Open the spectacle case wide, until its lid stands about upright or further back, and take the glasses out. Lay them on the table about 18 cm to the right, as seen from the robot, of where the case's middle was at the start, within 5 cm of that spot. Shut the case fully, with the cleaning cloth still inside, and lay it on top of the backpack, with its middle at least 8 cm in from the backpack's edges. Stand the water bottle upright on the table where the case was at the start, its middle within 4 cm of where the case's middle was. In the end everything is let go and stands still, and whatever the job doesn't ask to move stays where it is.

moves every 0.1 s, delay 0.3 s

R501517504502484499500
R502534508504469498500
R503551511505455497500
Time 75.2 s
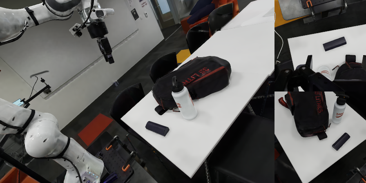C527 R445540403480597489459502591083e356475351

R502560511505448496500
R502562510506444496500
R501562509507442496500
R501561508507442496500
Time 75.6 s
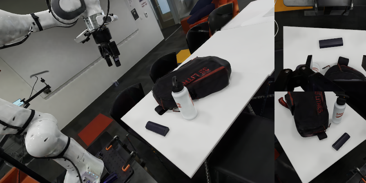C527 R447549407484598488434498575083e356475351

R501560507508441495500
R501562508508442495500
R500565509508442494500
R499569510507446494500
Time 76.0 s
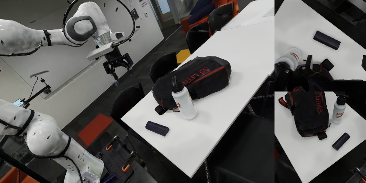C527 R448569412494599489403497526083e357475350

R499571511506450494500
R498573511506457493500
R498574510505463493500
R497574509505471493500
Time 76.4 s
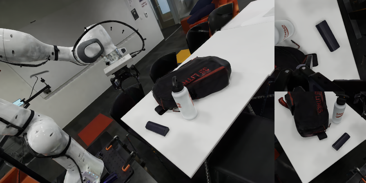C527 R449589416503600497405502470083e360475350

R496574509505477493500
R494575509505485494500
R494575508504491494500
R495575507503495494500
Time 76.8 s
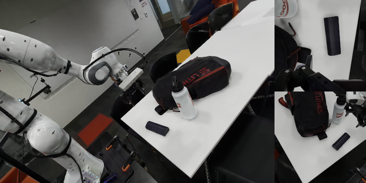C527 R447611420510599506422511438083e369475358

R496574507503497493500
R497563505502498494500
R499553502502499496500
R504533501
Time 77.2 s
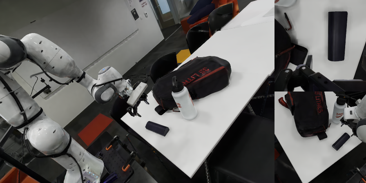C527 R444632423515598512429520432083e381480374

R508516503
R509504505
R509498505
R507496504
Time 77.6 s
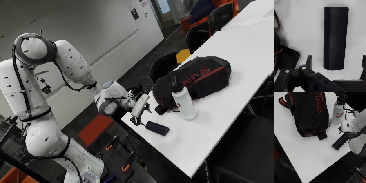C527 R441648422518597513430523432083e395489385

R506497502
R505498501
R503498500
hold
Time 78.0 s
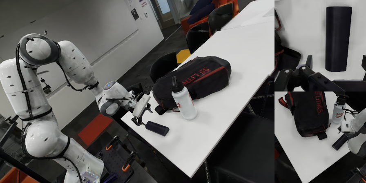C527 R443649424519597514430524432083e397490386

hold
hold
hold
R501516498
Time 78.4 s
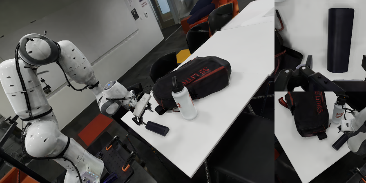C527 R444648424519597515431524432083e398490385

R503533496
R503545495
R504553496
R504550500
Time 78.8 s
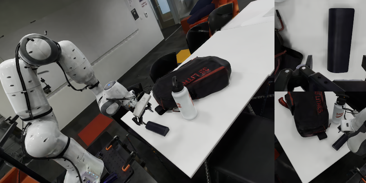C527 R444649424520597515431525432083e399491386

R505545504
R505538506
R505534507
R504525505
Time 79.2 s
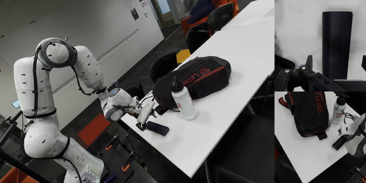C527 R444661421520597514430524433083e409500390

R503517503
R505509504
R507504505
R508499506
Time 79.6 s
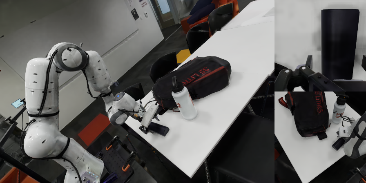C527 R445669423520597514430524433083e414508393

R507496506
R506493506
R506490507
R508487508
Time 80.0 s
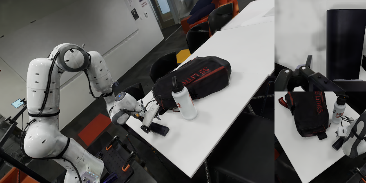C527 R447669425521597515430525433083e415509393

R509484510
R510483511
R510484512
R512486514
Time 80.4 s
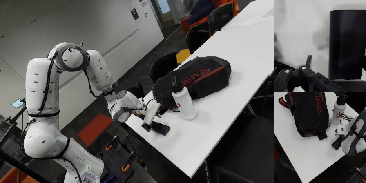C527 R450668427521597516430526433083e414508393

R513488515
R513487515497500503460
R512485514495500505460
R502478504491501510460
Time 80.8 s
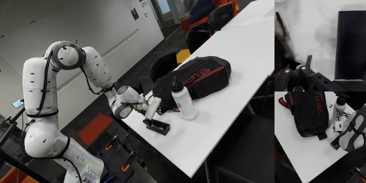C527 R454664431521596516431526432083e411505393

R492471495488501515460
R482476486488502516467
R476483479489502514476
R480491481492502509485
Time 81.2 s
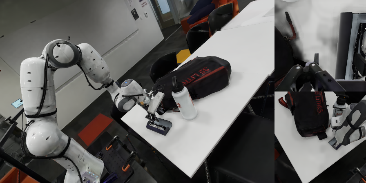C527 R458661434514598511431518430056e407502395

R486496484494502505495
R490498489495502503500
R491498491496502502500
R493497493497502501500
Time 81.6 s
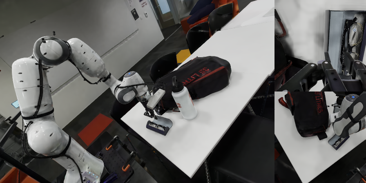C527 R454656431502600504430504429027e401497395

R494497493497501501500
R494496494
R496496495
R497496497
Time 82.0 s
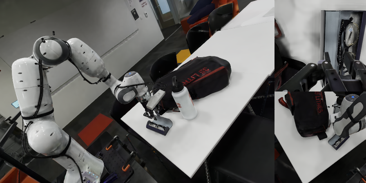C527 R453657430500600502429502429027e400497395

R499497498
R500499499
hold
hold
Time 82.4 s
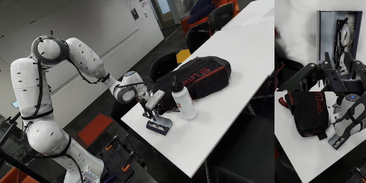C527 R452656429500600500429500430027e399496395

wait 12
R498510499499500499500
R495520498499499498500
R493526497498499498500
R493529497498499497500
R495523499499500497500
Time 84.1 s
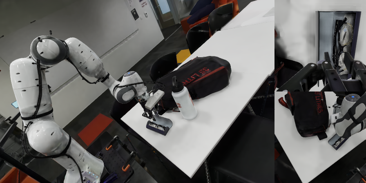C527 R451656428500600500429500430027e399496395

R496519500499500497500
R497516501
R498513502
R499511502
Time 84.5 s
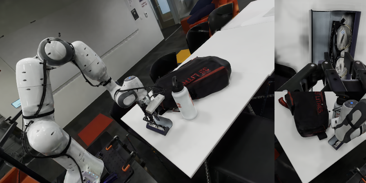C527 R449663426501600498430499429027e402500398

R499510502500500497500
R499511502500500497500
R498512502499500497500
R498512501
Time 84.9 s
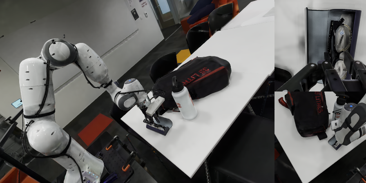C527 R448666426501600497430499428027e403502400

R499509501
R499508500
R499508499499501498472
R499508499499501498472
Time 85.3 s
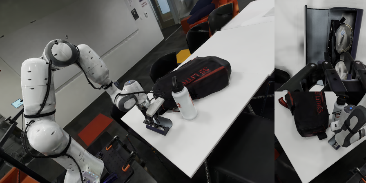C527 R447668426502600497431499428027e403503401

R499508500499501498475
R500506500499500498484
R499506500499500498487
R499506500499500498487
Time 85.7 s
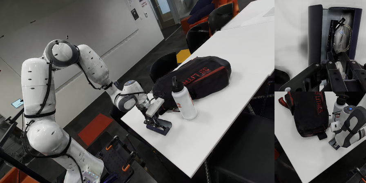C527 R447668426503600497431499428014e403504401

R499506500499501499487
R499506499
R499506499
R499506499
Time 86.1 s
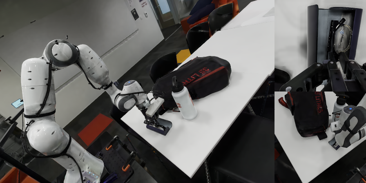C527 R447668426503600497431500428013e403504401

R499506499
R499506499
R499506499
R499506499
R499506499
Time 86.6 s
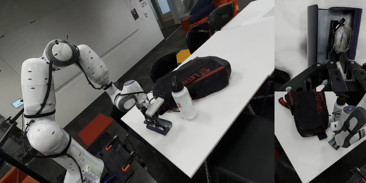C527 R447668426503600496430500428012e403504401

R499506499
R499506499
R499506499
R499506499
R502503502501501500490
R504499504502502501490
R506494506503502502490
R508489508504503503490
R506480506504503503490
R503471504503502503490
R496456498502501503490
R490444494502501502490
R486435488
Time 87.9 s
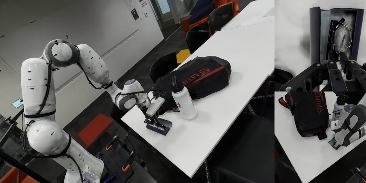C527 R449667427502600498429500430012e403503400

R483430484
R484421486
R485414489
R498417480
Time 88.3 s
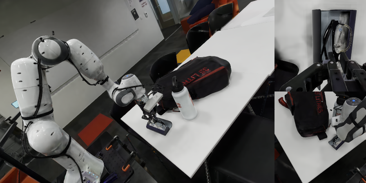C527 R449656426501600499428500430012e398495393

R509424470
R524447454
R534468444
R541485438
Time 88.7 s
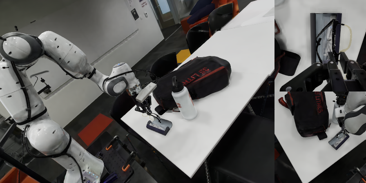C527 R449636423501600498429500430012e387483381

R545494437
R548500442501497502490
R550505447501497502490
R541523463502498502490
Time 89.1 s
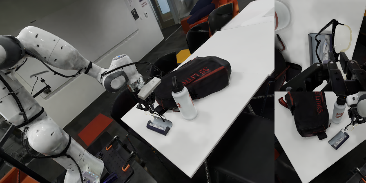C527 R459626407502600499427500432012e384480371

R530539477
R519552491
R513559500
R510558505
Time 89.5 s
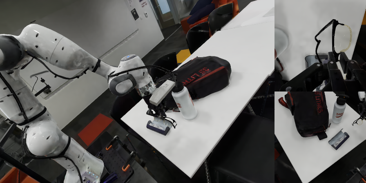C527 R471629390501600499427500432012e390482370

R509554505
R510549504
R511546503
R511540503
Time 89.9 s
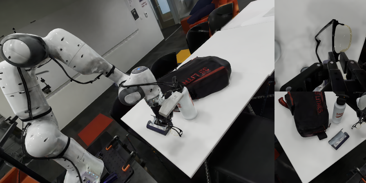C527 R472643388499600498428498431012e401489377

R511535503
R510526503
R510520503
R509515504503499499490
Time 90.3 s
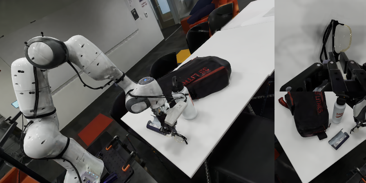C527 R472659388499600498428498431012e412499381

R509513504503499499490
R508509504503500499490
R508505503503500499490
R507501503503500499490
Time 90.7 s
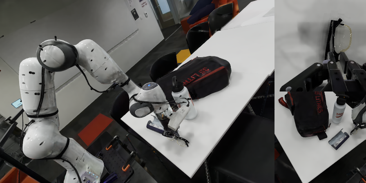C527 R473666388499600498428498430012e416504382

R507499503503500499490
R507499503503500499490
R507499502
R506499501
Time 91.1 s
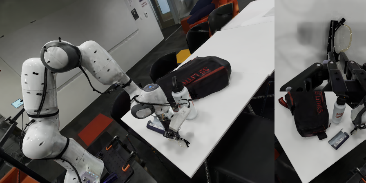C527 R473668388499600498428498430012e418506382

R504499500
R501500501
hold
hold
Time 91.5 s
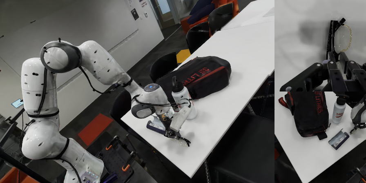C527 R475668388500600500428500431012e418506381

hold
hold
hold
hold
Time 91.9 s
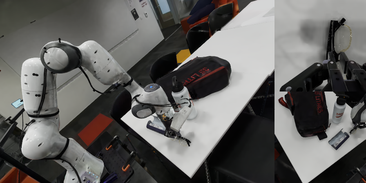C527 R475668389500600500428500430012e419506381

R500500499499500500519
R500500499499500500519
R500500499499500500519
R500500499499500500512
hold
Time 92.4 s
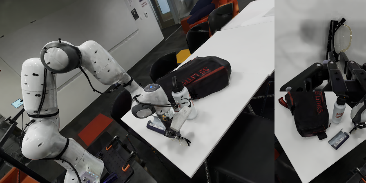C527 R475668389500600500428500430012e419506381

hold
hold
hold
hold
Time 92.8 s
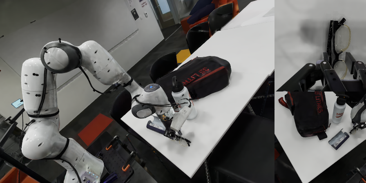C527 R475668389500600500428500430032e419506381

hold
hold
hold
R499479501500500500540
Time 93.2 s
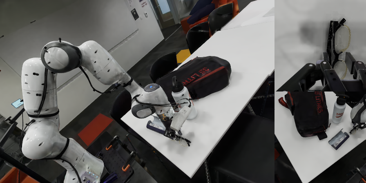C527 R475668389500600500429500430032e418506382

R499459502500500500540
R490446516501500500540
R478437531501500501540
R462451547501500501531
R452467556501499502522
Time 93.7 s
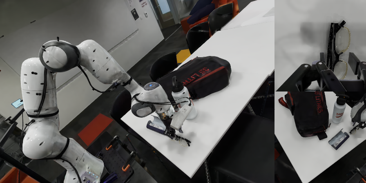C527 R477665389501600499428500430047e416504382

R447484560500499502513
R448493559
R453496556
R458496554
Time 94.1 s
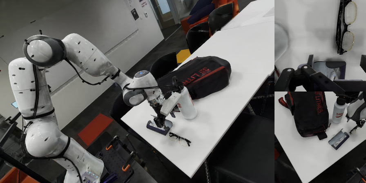C527 R470653404501600500428501431081e405495385

R467496541
R475496530
R486496515
R494496504
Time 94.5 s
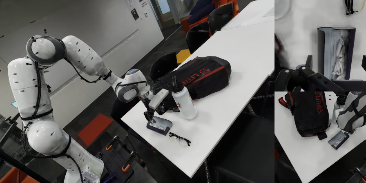C527 R457653424500600500428500430083e399495392

R498497499
R499497498
R499497498
R499497498
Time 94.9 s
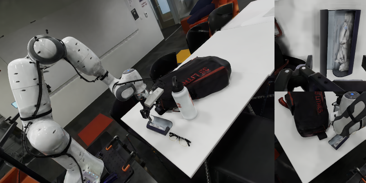C527 R452653430500600500428500430083e396494395

R499497497
R499497498
R498497498
R497497499
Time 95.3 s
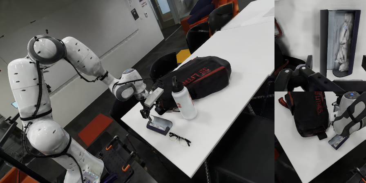C527 R452653430500600499428500430083e396494395

R497497500
R497497500
R498497500
hold
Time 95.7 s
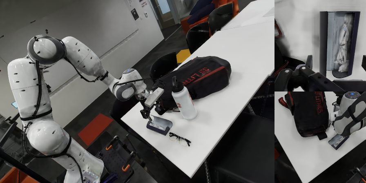C527 R452653429500600499428500430083e397494394

hold
hold
hold
hold
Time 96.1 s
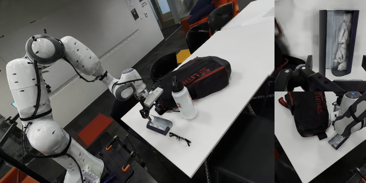C527 R452652429500600500428500430083e396494394

R502515501
R503530502
R503538501
R505543501
R506543502
R507541504
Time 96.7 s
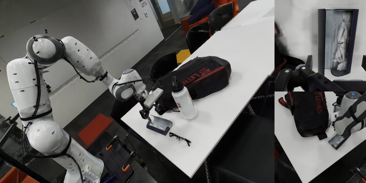C527 R451654429499600500428499430083e398495394

R508531505
R508523505
R505512502
R501505498
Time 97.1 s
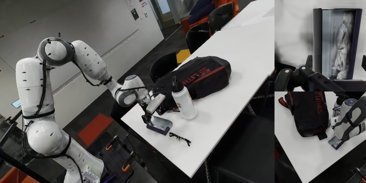C527 R450663428499600499428499431083e403500397

R498500495
R494496492
R490493489
R488491487
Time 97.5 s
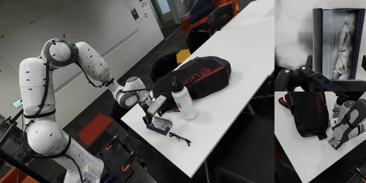C527 R450665428499600499428499431083e404502398

R486492485
R484494483
R483497481
R482500480
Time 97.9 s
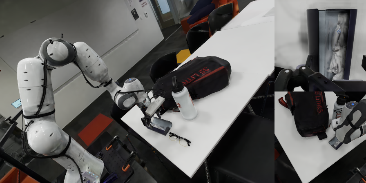C527 R447664425499600499428499431083e403500397

R482503480
R483506481
R485507482
R486508482
